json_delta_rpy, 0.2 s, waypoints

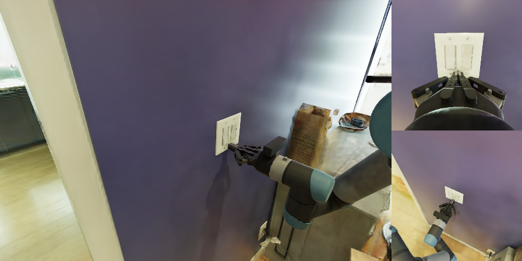R 583 -137 325, 98 -20 0, -20 -98 -1, 1. Camera 341 439 688, 52 -74 -44, -82 -57 -1

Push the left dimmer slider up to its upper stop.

{"arm": {"position": {"x": 1.0, "y": -0.7, "z": 6.2}, "grip": 0.00}}
